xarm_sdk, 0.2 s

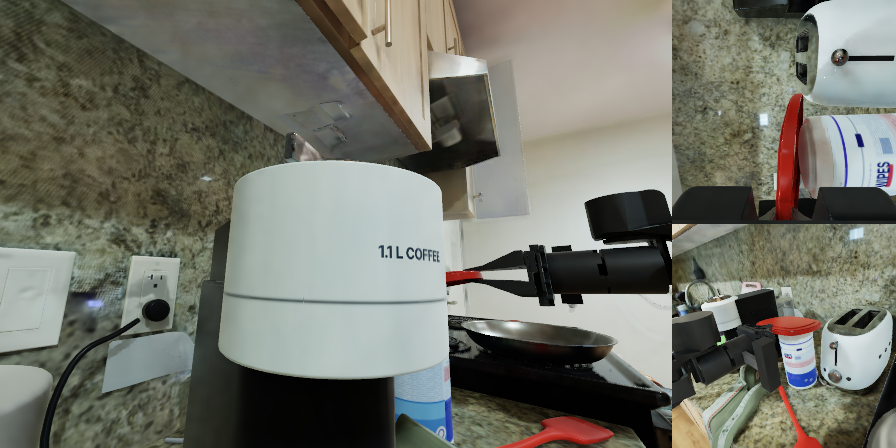R 516 -6 248, 100 3 -5, -6 1 -100, 10. Camera 398 438 243, 65 -73 19, -75 -66 2
arm.set_servo_cartesian([515.6, -5.7, 247.9, -93.1, 0.9, -88.1])
arm.set_gripper_position(115)

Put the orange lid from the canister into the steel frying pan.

arm.set_servo_cartesian([498.8, -35.2, 294.8, -89.7, 0.0, -92.2])
arm.set_gripper_position(5)
